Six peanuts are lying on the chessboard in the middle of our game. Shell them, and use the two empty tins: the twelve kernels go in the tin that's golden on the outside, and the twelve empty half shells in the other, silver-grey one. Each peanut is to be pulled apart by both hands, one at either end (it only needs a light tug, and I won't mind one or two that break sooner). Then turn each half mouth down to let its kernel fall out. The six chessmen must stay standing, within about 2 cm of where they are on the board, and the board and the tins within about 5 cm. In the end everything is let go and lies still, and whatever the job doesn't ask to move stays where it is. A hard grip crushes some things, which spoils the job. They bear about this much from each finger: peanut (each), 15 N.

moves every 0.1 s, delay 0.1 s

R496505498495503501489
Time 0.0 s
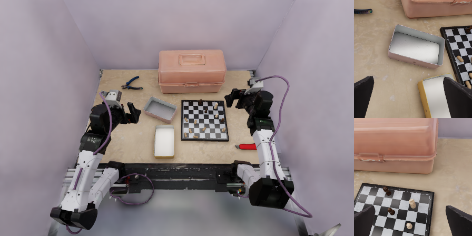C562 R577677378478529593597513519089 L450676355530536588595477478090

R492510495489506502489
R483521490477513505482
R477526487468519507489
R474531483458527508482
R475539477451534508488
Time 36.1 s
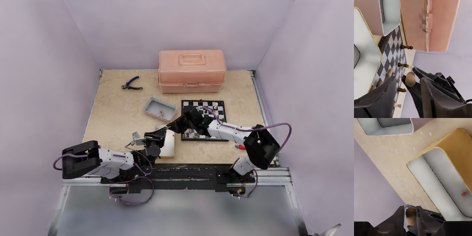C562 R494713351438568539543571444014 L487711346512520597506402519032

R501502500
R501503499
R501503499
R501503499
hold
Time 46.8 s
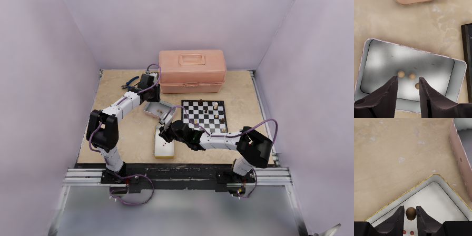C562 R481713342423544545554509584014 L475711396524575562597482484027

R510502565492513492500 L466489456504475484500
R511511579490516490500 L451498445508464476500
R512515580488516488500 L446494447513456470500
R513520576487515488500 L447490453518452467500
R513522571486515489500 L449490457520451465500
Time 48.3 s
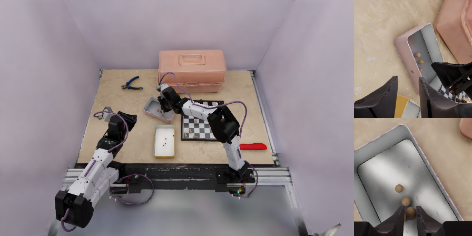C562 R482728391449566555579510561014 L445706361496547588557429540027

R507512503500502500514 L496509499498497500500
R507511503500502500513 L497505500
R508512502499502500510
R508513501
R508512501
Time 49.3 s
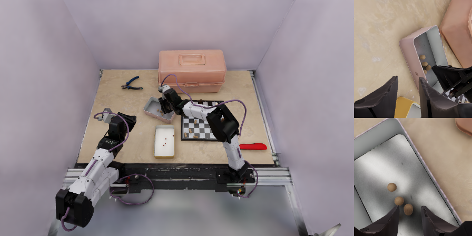C562 R484731392450566556580510559027 L444708361493548587556429543027

hold
R500494499
R500488499
R500475499
R500462499
R499450500
R498438502
R504441494500502501500
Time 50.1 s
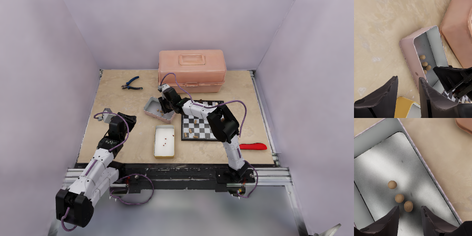C562 R484728392452569554580510559027 L444708361493548587556429543027

R511447486498504499500
R525458469492509495500
R537466457487514492500
R549473443481519488508
R556480430477522485508
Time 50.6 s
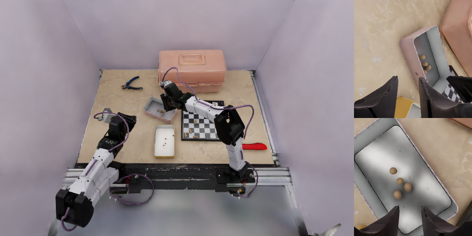C562 R492718384461576552587512548029 L444708361493548587556429543027

R562494421474523482506
R567507418471524480500
R564516424473522481500
R559519433476520482500
R544516450484514486500
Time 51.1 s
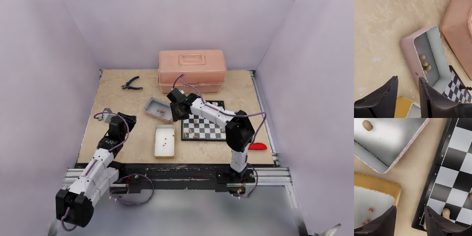C562 R511721360488594531598506521035 L444708361493548587556429543027

R530512465490509491500
R517505479496505495500
R510501487499502497500
R505494493
R503490495
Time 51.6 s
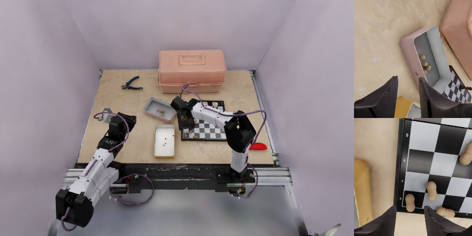C562 R518729353497598522599500513035 L444708361493548587556429543027

R503489496
R503488495
R504489494
R504489494
R504489495
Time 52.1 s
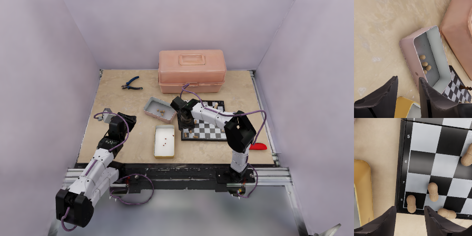C562 R517728353496597523599501513035 L444708361493548587556429543027

R505492495
R506497497
R504500498
R502501499
hold
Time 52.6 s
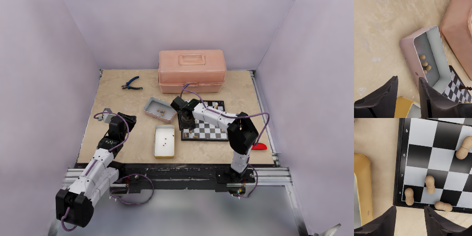C562 R518726351498597524599499514035 L444708361493548587556429543027

hold
hold
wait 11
R497503502495499499500
R495506503490498499500
R494512503482497498500
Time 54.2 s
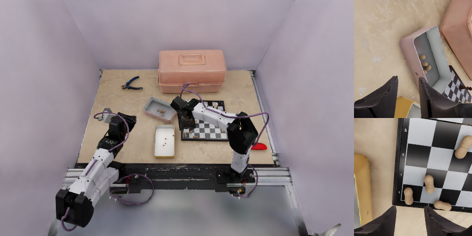C562 R517725353498597523599499514035 L444708361493548587556429543027

R497519498475496496500
R503522494477496496500
R507523490481497497500
R509519486487497498500
R507516489491497500500
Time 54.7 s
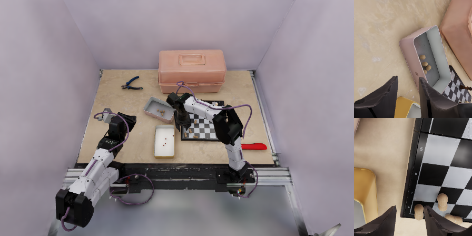C562 R514733354501600504599498516035 L444708361493548587556429543027

R507514491493498500500
R508514491494499500500
R510513490494499499500
R510511491495499499500
R509509492495499500495
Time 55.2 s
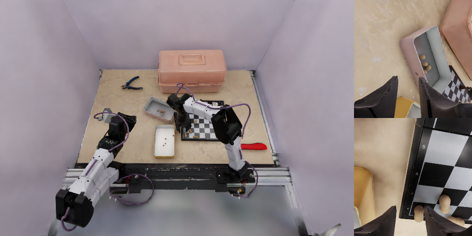C562 R514735353501600502599499517035 L444708361493548587556429543027

R508508493495499500495
R508507493495499500494
R508506493496500500494
R507506493496500500494
R506506494496500500494
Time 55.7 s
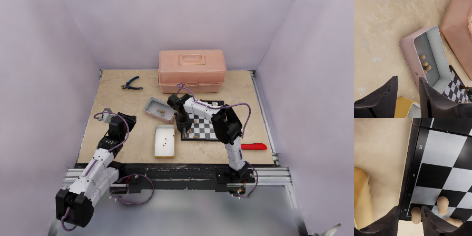C562 R516736353502600501598498517025 L444708361493548587556429543027

R503502496498499500494
R501499499499499501494
R501499500500500500494
R501499500500500500494
R501499501500500500494
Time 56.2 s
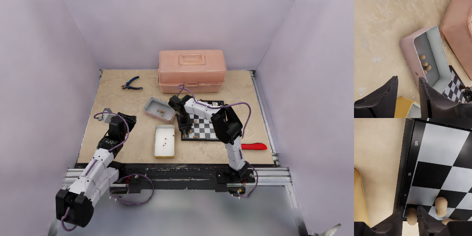C562 R517737351501600498598499518015 L444708361493548587556429543027

R500499501500500500494
R500499501500500500495
R500499500500500500495
R500499500500500500507
hold
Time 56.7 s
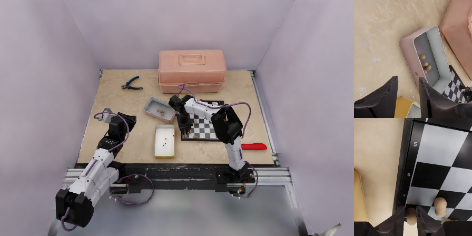C562 R517737351501600498598499518014 L444708361493548587556429543027

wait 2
R499492500 L509499497502500497500
R499485500 L517498494503500494500
R499469501 L535498487507499486500
R498454502 L549494483511498480500
R495441503502505505500 L560491480515495473500
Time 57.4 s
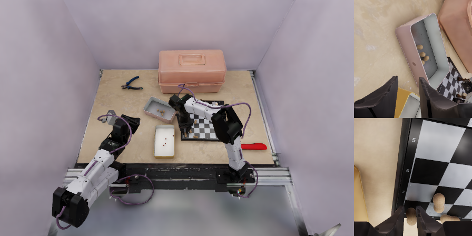C562 R516733352502600498598498518014 L455711356503548588553425539027

R494435501502509509500 L562488482517490468500
R490440500503520517500 L559487487518486465520
R484445501503530525500 L554489490517484464520
R476462504504540533500 L540487497516483466514
R470478506504546539500 L530480501516483467500
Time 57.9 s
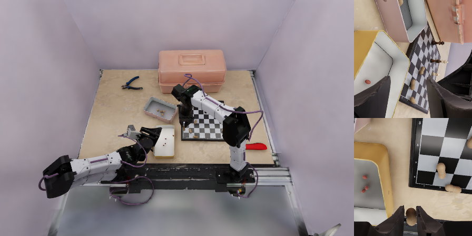C562 R514714353483599503599517497014 L483718344518536592533410529047

R462491511505549543500 L514474506514485472500
R454492519507551546500 L505471508512488477500
R451487527509548546500 L497475507508491484500
R451480531511545545500 L495482506505493490500
R456475530511535538500 L496489503503495494500
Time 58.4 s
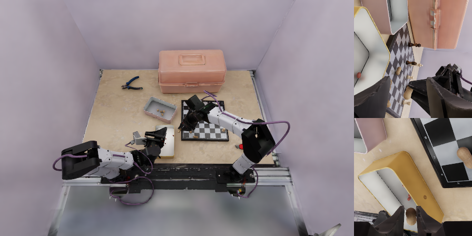C562 R508720352455586525568551447014 L487713346514523596511403521047

R462473525510526530500 L496493502502496496500
R471472522509517521500 L496494502502496497500
R479474516509510515500 L497495501502497498500
R483479507507505510500 L498497501
R485484499506501507500
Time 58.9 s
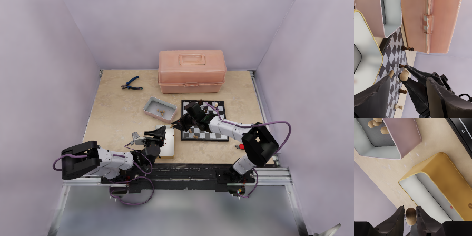C562 R500717356444573538544566439014 L486711346511520597506402519047

R484486494505499506500
R483487492505498505500
R484487491505498505500 L500503499
R484487491504498504500 L500503499
R487488494504498504500 L500502499499501501495
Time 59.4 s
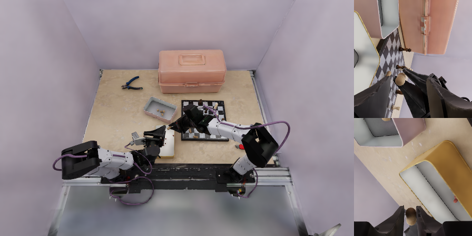C562 R496716351441573536546567441014 L486711346511519598505402519047

R489488497504499504500 L501502500499501501495
R491488500504500504500 L501502500499501501494
R491488501504501504500 L501502500499501501494
R492488501504501504500 L501502500499501501495
R492488501504501504500 L501501500500501501494
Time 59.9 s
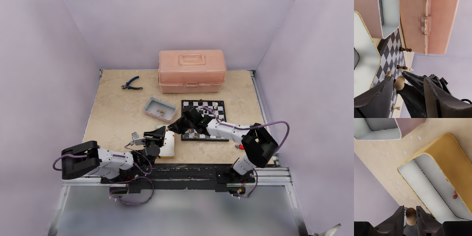C562 R495716350441573535547567442014 L486711346511520597506402519038

R493488502504501504500 L501501500500501501494
R493488503504501504500 L501500499500501500495
R493489502504501504500
R494491502503500504500
R496494502502500503500
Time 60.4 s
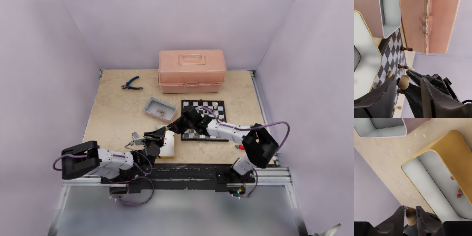C562 R493714350439570537545569444014 L486712346512520597506402519032

R500498502
hold
R502502500
R502503500
R502502500
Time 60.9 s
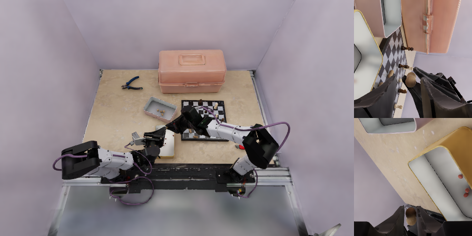C562 R493713350438568538544571444014 L486712346512520597507402520032

R502502500
R502502500
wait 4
L500499501500499500495
L500499501500499500495
L500499501500499500494
L500499501500499500494
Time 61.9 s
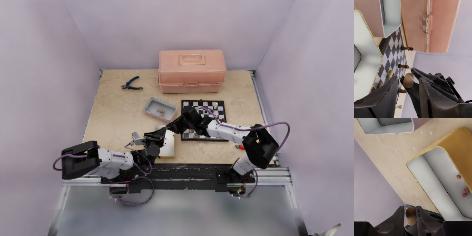C562 R493713350438569538544571444014 L486712346512520597507402519027

L500499501500499500494
L500499501500499500494
L500499501500499500494
L500499501500499500494
L501499501500500500494
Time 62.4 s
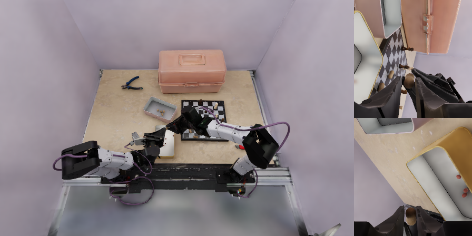C562 R493713350438569538544571444014 L486712346511520597507402519016

L501499500500500499494
L501499500500500499495
L501499500500500499495
hold
R502500502500501499500 L500499500500500500507
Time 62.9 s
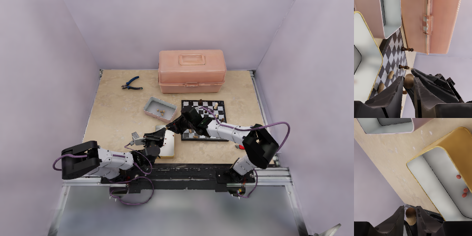C562 R493713350438569538544571444014 L486712346511520597507402519014

R503500504 L500499499
R508500509500503500500 L499499498
R511500514500505500500 L497498497
R516500519500507500500 L497498496
R519501523500508499500 L496500495
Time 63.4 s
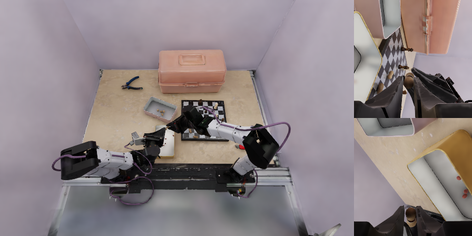C562 R495713353439568540542571443014 L486711346511520597507402519014

R519501523500508499500 L496502496500502502500
R519502522500508499500 L497503496499503504500
R518501521500508499500 L496506496498512514500
R516501519500507499500 L496511495497521526500
R513501515500506499500 L496518494495534541500
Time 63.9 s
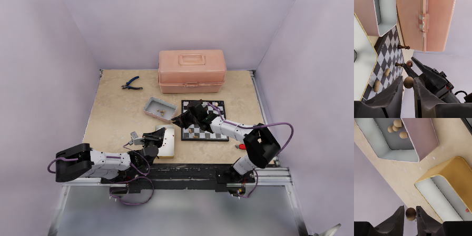C562 R501713361443569545536570439014 L485707346515520597510402518014

R510501513500505499500 L497529491494545555500
R507501509500503499500 L501541485491554566500
R504501506 L507543480490561571500
R503501505 L511542475488563568500
R502500504 L508544473488562564500
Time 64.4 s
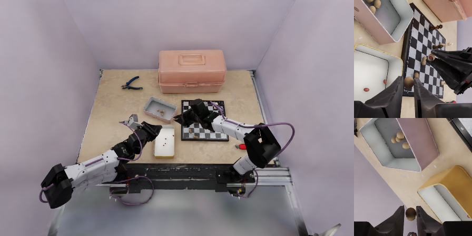C562 R504713363445569547535570438014 L482710349536543582571430505014

R502500504 L505542474489552551500
R502501504 L501536477492542539500
R501500504 L499523482495528523500
R501500504 L499513489498518512500
R500500503 L502500494500511505500
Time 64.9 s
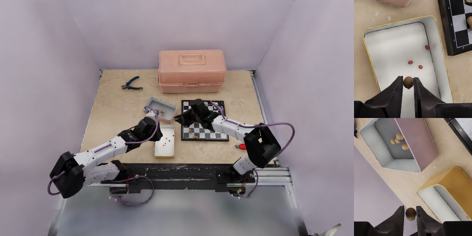C562 R504714363445569547535570438014 L482722342539572558592470475014

R500499503 L503490497500508501500
R499499502 L504482500500506500500
R499499502 L505476501501505499500
R493499497 L501478513501503499500
R487499491 L496483524500501500500
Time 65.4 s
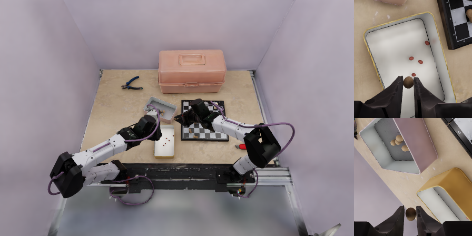C562 R504714364446569548534570437014 L482716344539572557592472473014

R474499479502499500500 L490491544499499502500
R463499468503497499500 L488499558498499505500
R454499460512489495500 L487503569498500506500
R453500460521484491500 L487502575500501505500
R458502467534475485500 L488500578501501504500
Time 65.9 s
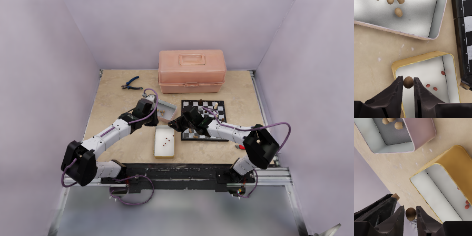C562 R492714351445569547543572446014 L475715366528577557596478483014

R462505474544468480500 L488501579502501504500
R474507486552461476500 L491507571502502504500
R484509495557457473500 L491515562501502503500
R493511501559454471500 L495524540501503502500
R498515501560453470500 L498527527501503501500
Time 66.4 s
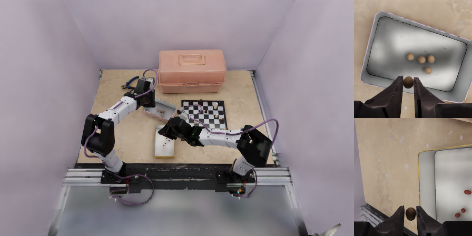C562 R483716344437556554571569512014 L468720393519579558598484489014

R498516498557453471500 L503527514502504499500
R496515495554454473500 L505526511504504498500
R494513493544460478500 L504525508504504498500
R493512492535467484500 L503527504502504498500
R493511491523477490500 L503520504502503498500
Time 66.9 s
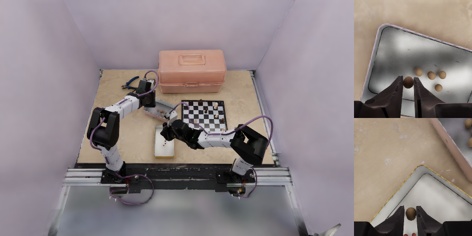C562 R484721346429547552566521572014 L468728395519579558598485488014

R494511490514484495500 L503514504502503498500
R495509490508489498500 L503509503502503498500
R495507489505492500500 L502508502501503498500
R496506489503493500500 L502509501501503498500
R496506488502494500500 L502509500500503498500
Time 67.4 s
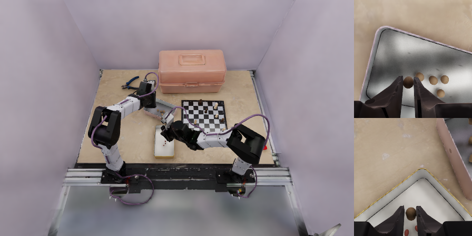C562 R483723347426545550560509580014 L469730396520578559598485487014

R497507488501494500500 L501509499500503499500
R497507488501495500500 L501506499
R497506490500495500500 L502502500
R497503494500497501500
R498500498
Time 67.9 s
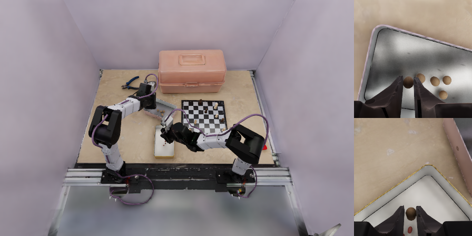C562 R483724344424545547556509582014 L469732396522578559598484485014

hold
hold
hold
hold
hold
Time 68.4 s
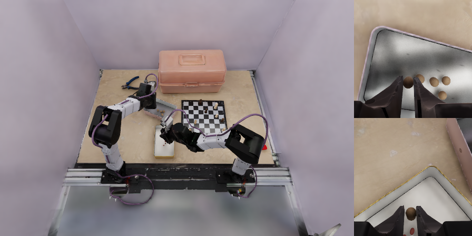C562 R482724344423544547555509583014 L469732396522578559597484485014

L500500500500500500514
L499500500500500500514
L499500500500500500511
hold
hold
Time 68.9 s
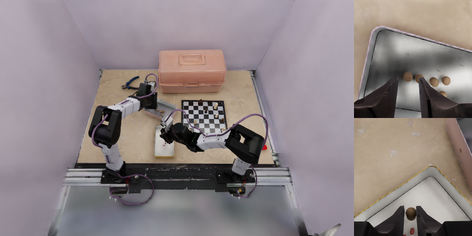C562 R482724344423544547555509583014 L469732396522578559597484485027

hold
R501496500 L500493500
R501492500 L500486500
R501483500 L500470500
R500474500 L500454501
R499464502 L501439503
R495454504502500503500 L500430501
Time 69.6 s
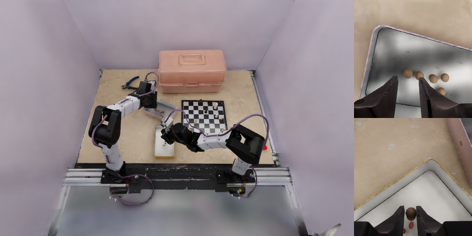C562 R484723343425547546556509583014 L469724397522579557598484485027

R494458517501503502500 L497435493503497497500
R495469529499505500500 L493444486503494495500
R496480550496509497500 L482463469505484489500
R498489567493512494500 L473475458508474482500
R499499580490515491500 L462485444511462474500
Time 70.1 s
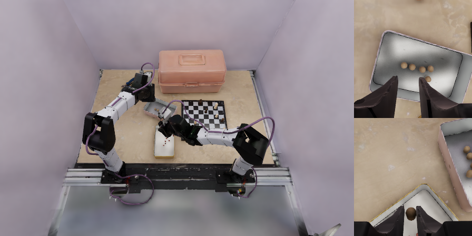C562 R480713355427546551561509579014 L465712390522576561597479492027

R500503582488515489500 L458483445517454468500
R501507577488515490500 L458479453522450466500
R502510572488514490500 L458478457524449465500
R505519557488512491500 L464479468522454468500
R506525547489511492500 L467484473518459472500
